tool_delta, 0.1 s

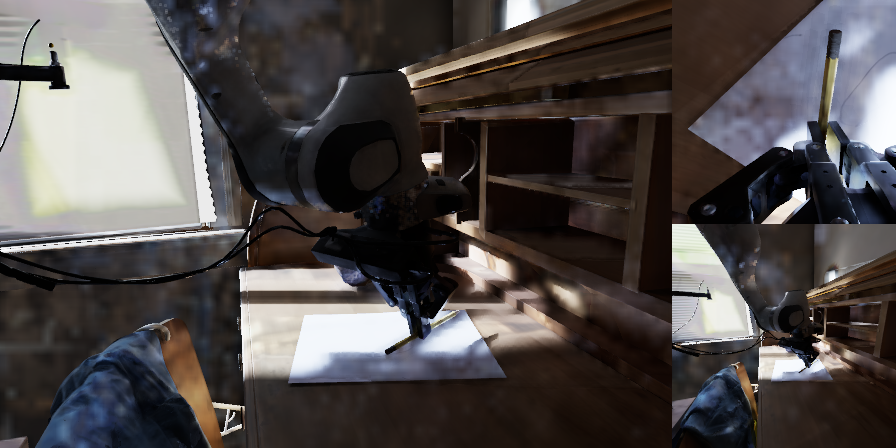R 102 275 593, 18 96 19, -71 0 71, 7. Camera 322, -1 21 98, 100 5 0

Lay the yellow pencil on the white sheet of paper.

R492515505501499500493
